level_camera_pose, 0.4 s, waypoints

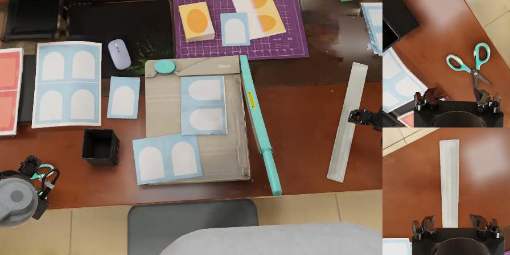R 486 959 322, 9 96 25, -94 0 33, 71. L -445 947 182, -30 88 38, -56 16 -81, 73. Camera 1088, 0 95 31, 100 0 0
R621740331509596525406500533071 L389737295470588538444516419073

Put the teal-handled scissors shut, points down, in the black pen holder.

L385754294461592506488501401074
